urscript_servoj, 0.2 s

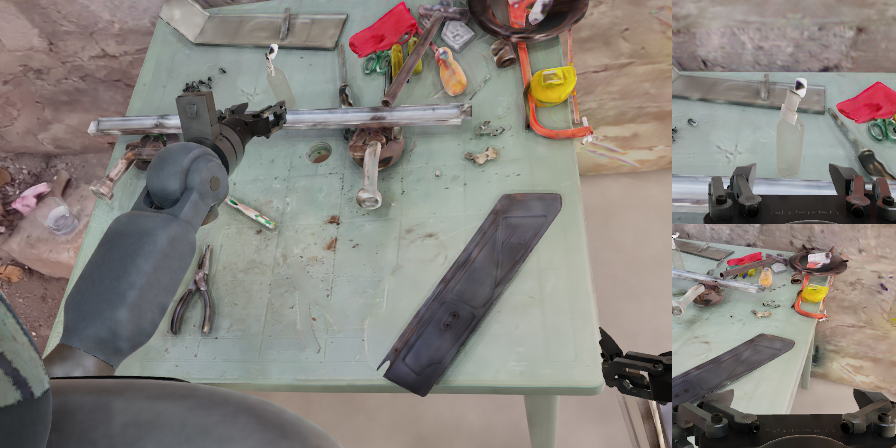R joints -118 70 70 136 26 -28 -30, 305 -328 184, 79 22 -57, 27 -96 1, 103. L joints 34 -74 -6 -73 -32 30 -16, 744 183 84, 87 -6 -49, -6 -100 1, 66. Camera -9 -200 850, 54 25 -81, 9 -97 -24
servoj([-2.0569, 1.2278, 1.2284, 2.3792, 0.4578, -0.4960, -0.5153]) # right
rq_move(0) # right
servoj([0.5854, -1.2934, -0.1126, -1.2761, -0.5593, 0.5174, -0.2763]) # left
rq_move(91) # left

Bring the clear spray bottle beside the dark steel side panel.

servoj([0.5540, -1.2798, -0.0830, -1.2480, -0.5757, 0.5154, -0.2784]) # left
rq_move(92) # left
